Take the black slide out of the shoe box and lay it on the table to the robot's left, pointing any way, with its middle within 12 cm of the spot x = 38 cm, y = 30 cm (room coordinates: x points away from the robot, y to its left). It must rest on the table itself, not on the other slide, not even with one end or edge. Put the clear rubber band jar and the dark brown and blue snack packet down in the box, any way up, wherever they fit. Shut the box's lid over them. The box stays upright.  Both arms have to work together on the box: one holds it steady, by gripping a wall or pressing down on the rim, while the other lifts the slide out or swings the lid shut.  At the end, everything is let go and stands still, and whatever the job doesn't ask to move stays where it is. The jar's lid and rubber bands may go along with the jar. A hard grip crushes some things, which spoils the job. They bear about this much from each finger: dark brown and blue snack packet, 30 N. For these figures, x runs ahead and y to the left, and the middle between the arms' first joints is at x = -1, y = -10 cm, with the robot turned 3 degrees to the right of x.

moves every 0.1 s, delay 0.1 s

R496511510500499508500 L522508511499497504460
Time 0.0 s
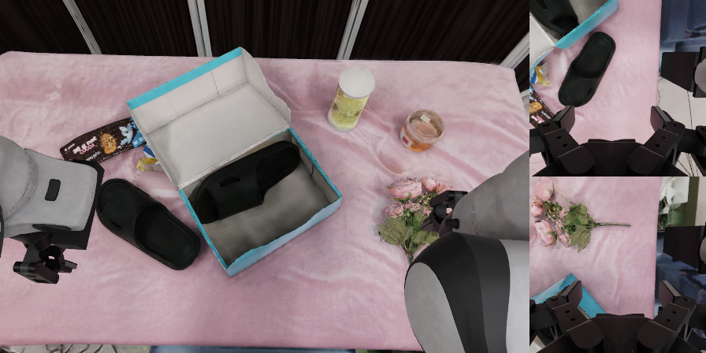C568 R563642276499600498495498400085e559553161 L439638284499600502494502400085e434554166

R492523520500498516500 L543516521499494508460
R492531527500498520500 L559523530498494510460
R491529527501498518500 L554521530498493509460
R488523526501498518500 L547517528498493509464
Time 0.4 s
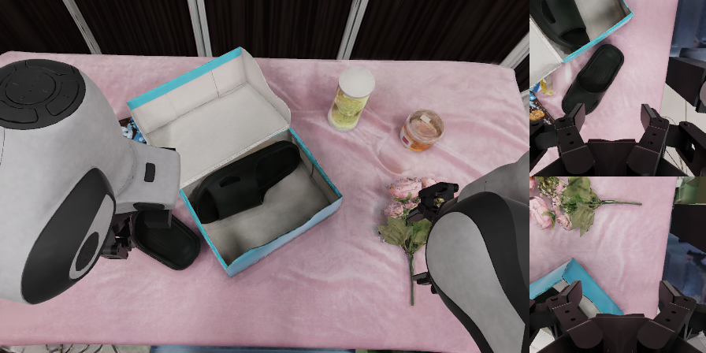C568 R561652284478598498497497400085e563550173 L457645292489599499502499400059e438549180

R489525525501498519500 L551517527499493510473
R491528526501497519500 L553519527498493510482
R491527527501497518500 L550518528498493510491
R490525526501498518500 L549517529498493510500
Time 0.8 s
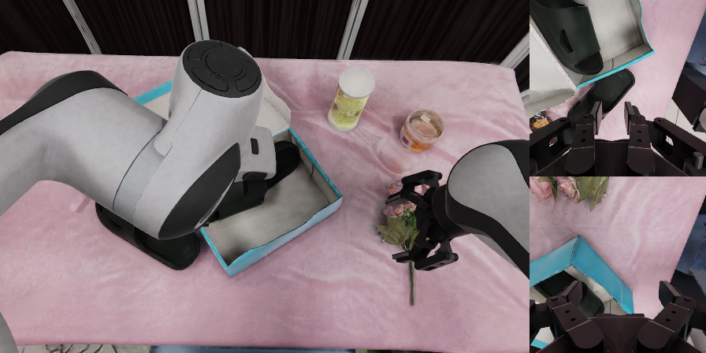C568 R556663293453588498501499400085e566547193 L478653302476597495512498401027e444548205

R491525526500498519500 L551517528498493510500
R494527519500498514500 L553518527498493510500
R496528513500499508500 L552518529498493510500
R496526506501500503500 L551518529499493510500
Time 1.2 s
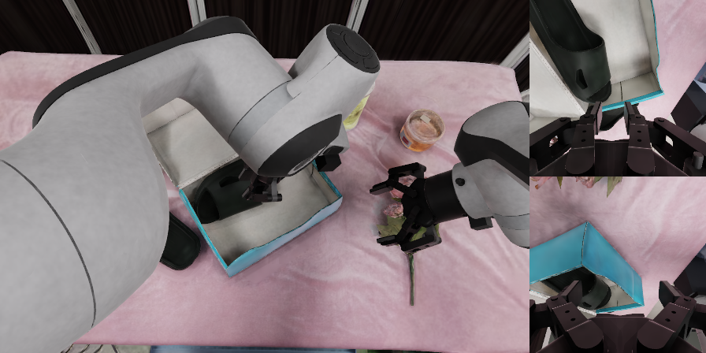C568 R554674302435576497504499400085e565550216 L499661313463592490522498402027e451556234

R498526502 L551518528499493511500
R500517501 L532527519499494508500
R499506501 L512537510498496505500
R500497502 L488539502
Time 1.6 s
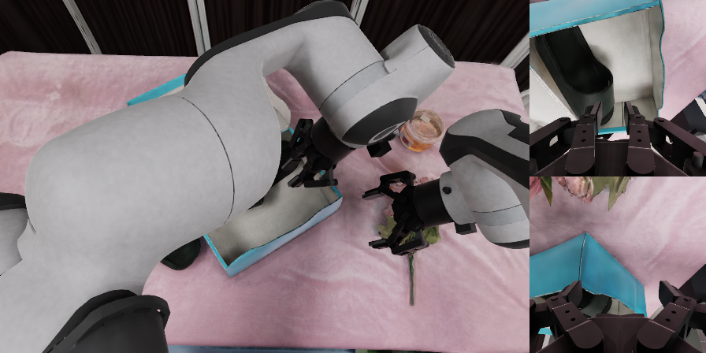C568 R553683302433574497504500400085e563552224 L516672321453587485531500405027e463574254

L481536498
R500501499 L489520495
L497505498
L502495501
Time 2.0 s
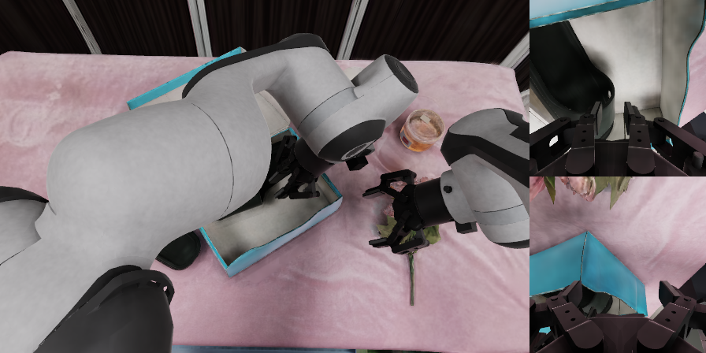C568 R553682303433574498504500400085e563552224 L511684320453587483532499405027e463577257

L500498500
L499502499
hold
hold
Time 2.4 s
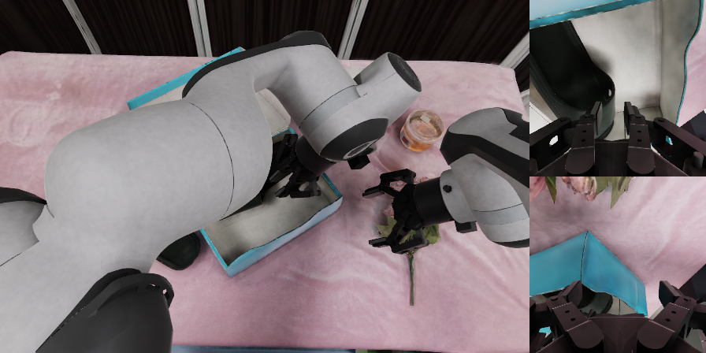C568 R553682303433574498504500400085e563552224 L511683320452586484532499405027e463576257

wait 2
L493514498
L486528497
L482538495
L483534496
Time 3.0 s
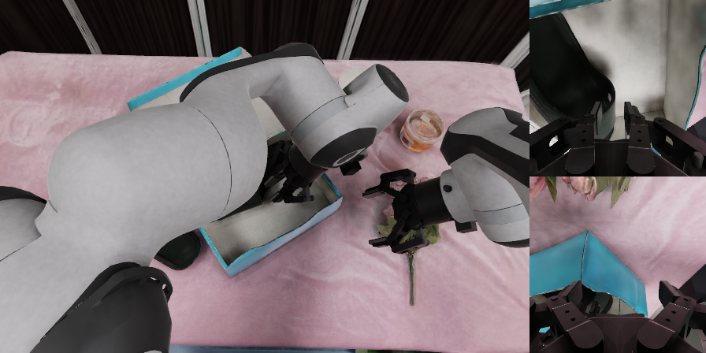C568 R553682303433574498504500400085e563552224 L508691319453586483532499405027e462577257

R488503503 L488522497
R476505506 L492514498
R469509508 L493512498
R473510508 L493513498
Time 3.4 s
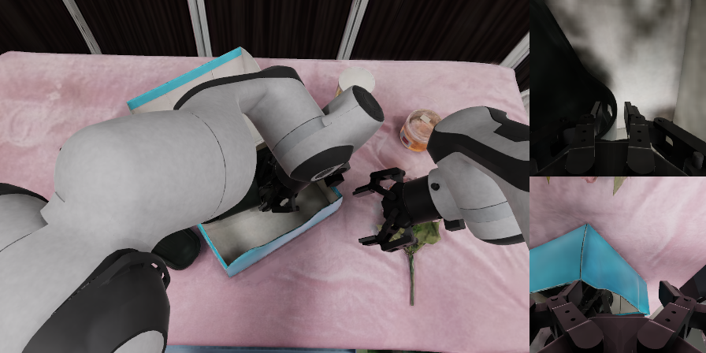C568 R546683304433574497504500400085e562553225 L503700318453587483531499405027e461578259

R487510504 L495509499
R497511502 L498503500
R501511501
R500512501
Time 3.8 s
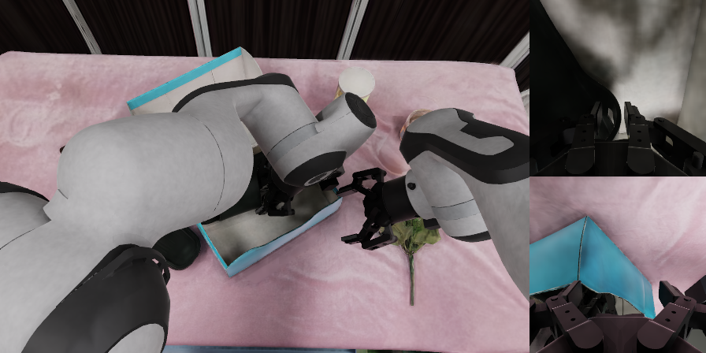C568 R541687305433574497504499400085e559554228 L501703318453587483532499405027e461579260

R499507501
R500503500
R501502500
R501502500
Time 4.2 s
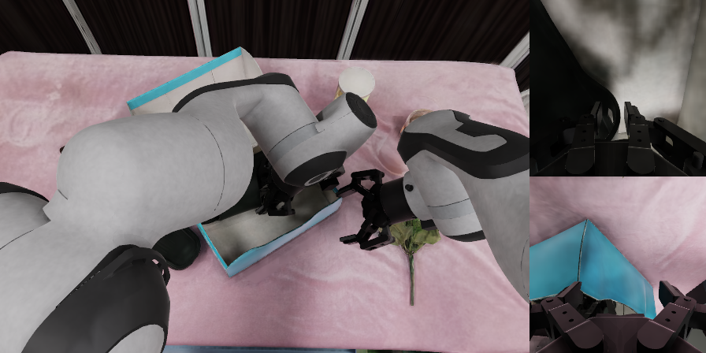C568 R541689306433574497504500400085e559555230 L501703318453587484532499405027e461579260

R501502499
R501502500
R501502500
R501502499
R501502499
R502501499
R502501499
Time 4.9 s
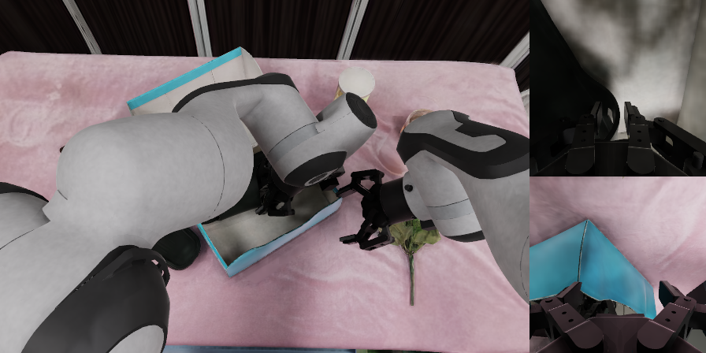C568 R541689306433574498504500400085e559555230 L501703318453587484532499405027e461578260

R502501499
R502501499
R502502499 L500500500500500500473
R502502499 L500500500500500500473
R502502499 L503495500500500500476
R502502499 L506490499500500500485
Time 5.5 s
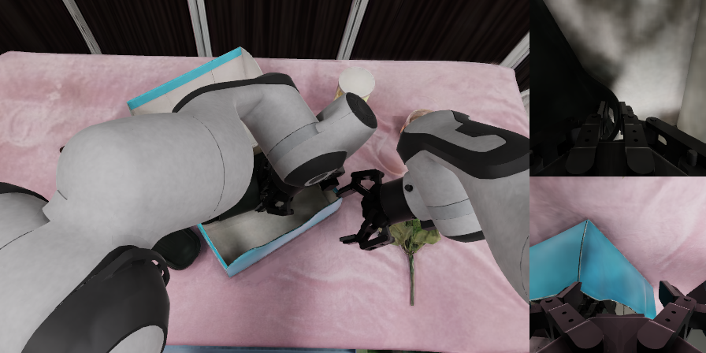C568 R541689306433574498504500400085e559555230 L501703318453587484531500405013e461578259

R502502499 L507474499500500500490
R501502499 L506460499500500500490
R501502499 L502447500500500500490
R501502499 L501446500
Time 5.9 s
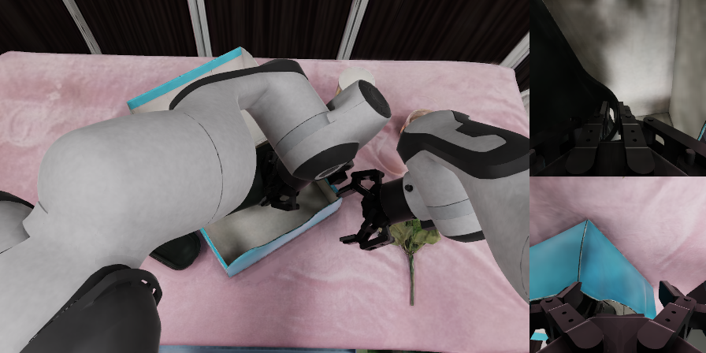C568 R541689306433574498504500400085e559555230 L503691317452586485531501405010e460574255

R501502499 L499446499
R502502499 L499446499
R502502499 L482454494495504499490
R501502499 L467465491490509498490
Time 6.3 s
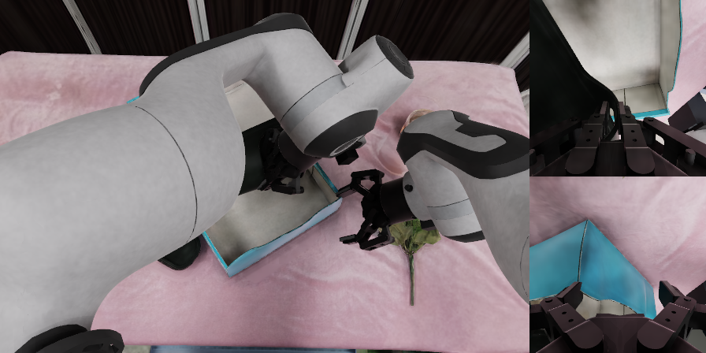C568 R541689306433574498504500400085e559555230 L502668317452586485530500405010e457565247

R501502499 L447486486486512498490
R501502499 L440498484485515497490
R502487499 L439504481485516497490
R502472499 L440503483486516496490
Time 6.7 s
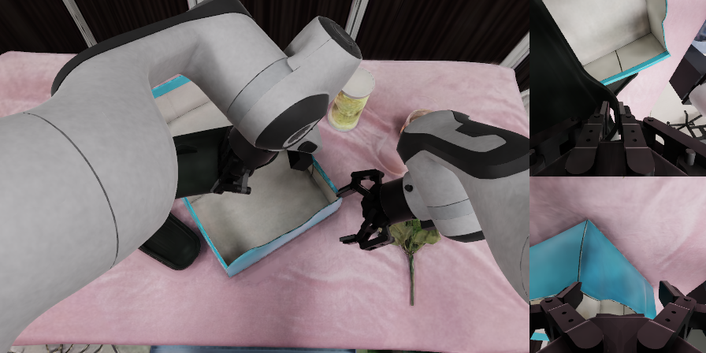C568 R541689306433574498504500400085e559554229 L480662311450583477511479403010e449557238

R506462505 L439500484485515497490
R510464509 L438501484485515497490
R521484518499499499500 L438502485486516497490
R527495524499499498500 L439502485486516497490
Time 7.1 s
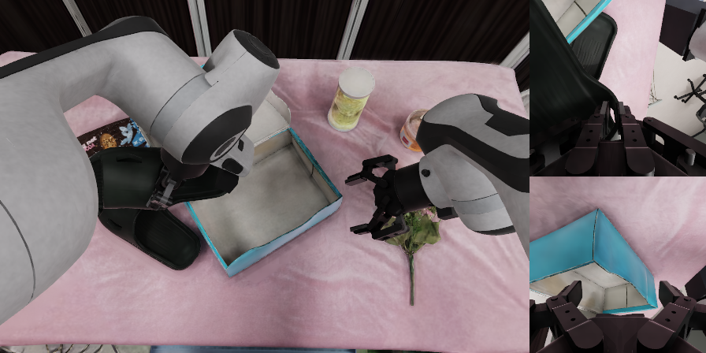C568 R545677309434575498503501400085e562552224 L454662304447579470488458410010e443552229

R529501527499500497500 L439501484486516497490
R528500526 L439501485486516497490
R527498526500500498500 L438501485486516497490
R528499527 L438501485485516498490
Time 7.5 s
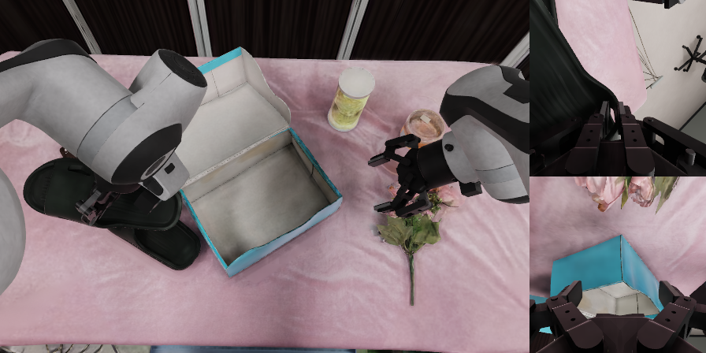C568 R558678320437578499502500400085e562556232 L427663297442574466467440427010e440550222

R528500527500499498500 L438501486485516498490
R528500526499499498500 L438502486486516497490
R528498526500500498500 L445510487487516497490
R527498526500500498500 L451519488487515497490
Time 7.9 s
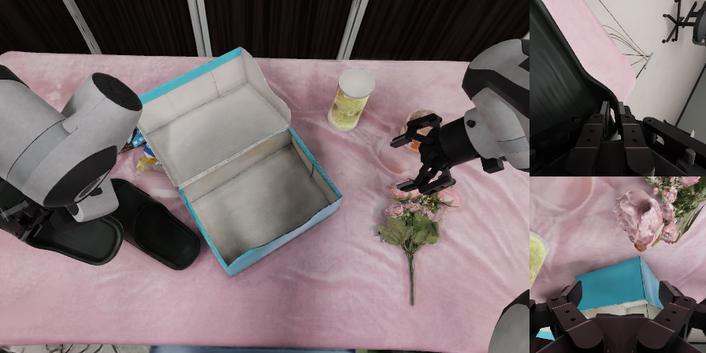C568 R570679331441580499502500400085e564562242 L401664290436568464450428452010e436549219

R529499526500500498500 L471534494492509499490
R528499527499500498500 L484543499
R528498527499500498500 L496548503
R528498527499499498500 L498547502
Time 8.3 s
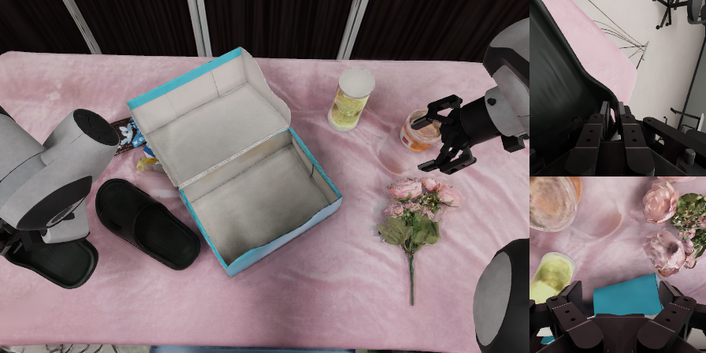C568 R583681342444583500501500400085e568569250 L390678287434566464445425465010e432551226

R528498527499500498500 L499543503
R529499527499500498500 L498539504
R528499526500500498500 L499527504
R528498527500499498500 L499517503
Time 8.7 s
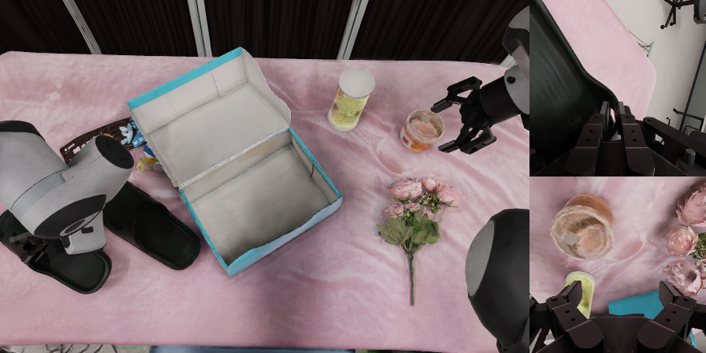C568 R595682353447585500501500400085e573579258 L390696287434566464445425465010e429557239

R527502526500499498500 L499505503
R526506526499500497500 L500502503
R516516517 L500501502
R506521509 L500501502
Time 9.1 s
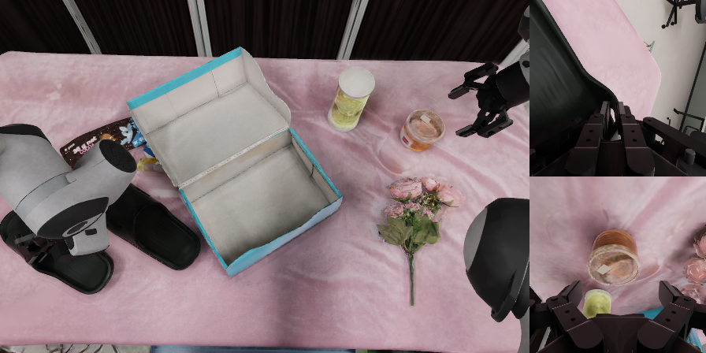C568 R607685362450587500500500400085e580592264 L390698287433566464445425465010e429558242

R499525502 L500501502
R500525502 L500501502
R499513502
R499500502
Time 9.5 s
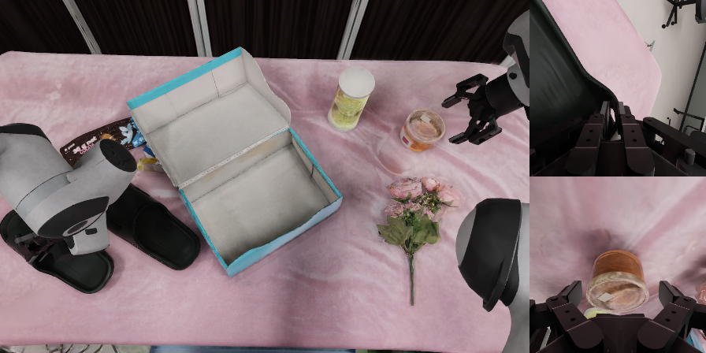C568 R608697363450587499500499400085e582599267 L390698287433566464445425465010e429558242

R498491502
R498493500
R498497499
R499497500
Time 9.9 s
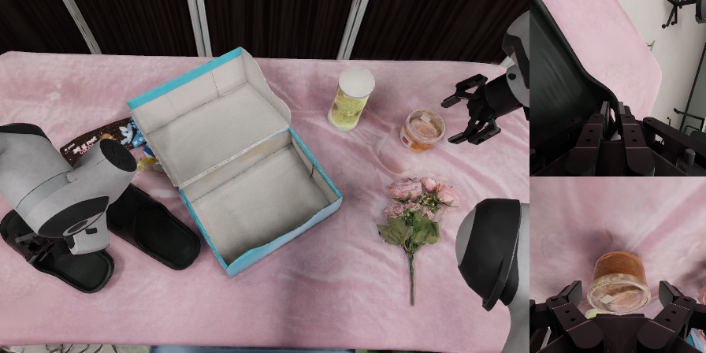C568 R608697364450587500500500400085e582599267 L390698288433566464445425465010e429558242

R499497500
R499498500
hold
hold
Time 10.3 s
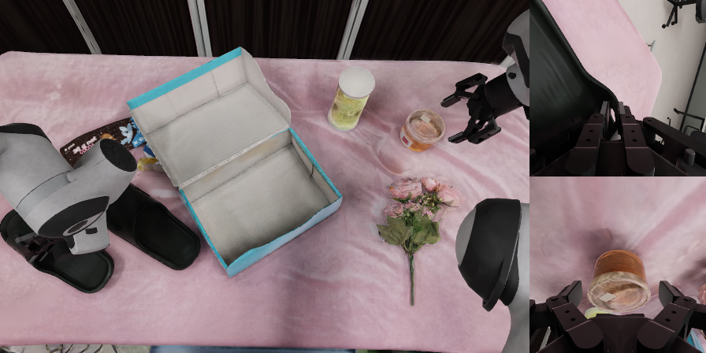C568 R607696364450587499501500400085e582599267 L390698288433566464445425465010e429559242

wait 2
R497509500 L501499501500500500540
R493519501 L503497501500500500540
R490527502 L514484507500500500540
R490527503 L523470511500500500540
